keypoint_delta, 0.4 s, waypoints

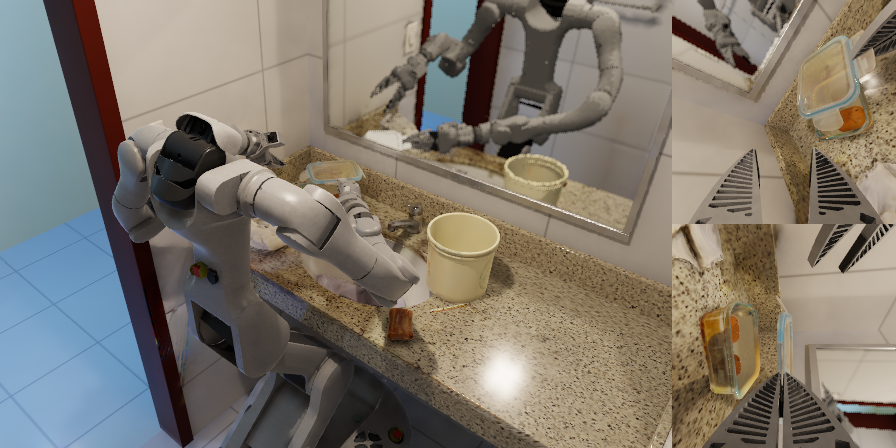R 12 945 1620, -18 13 98, -1 -99 13, 1. L -181 866 1675, 36 53 77, 20 76 -62, 72. Camera 1087, 0 56 83, 100 0 0

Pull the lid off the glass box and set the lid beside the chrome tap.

R582524390539499505539508504 L500500500499497503501503497
